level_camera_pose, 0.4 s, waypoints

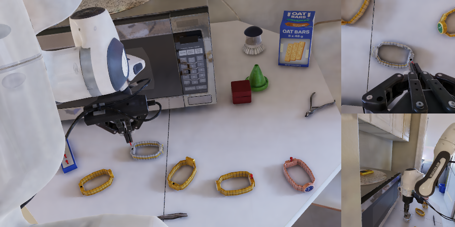R -206 636 646, 0 100 0, -99 0 -14, 5. Camera 691, -10 66 74, 99 15 0
R449659412500600500401500486005

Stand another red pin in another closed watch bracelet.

R449661412500600500401500486000
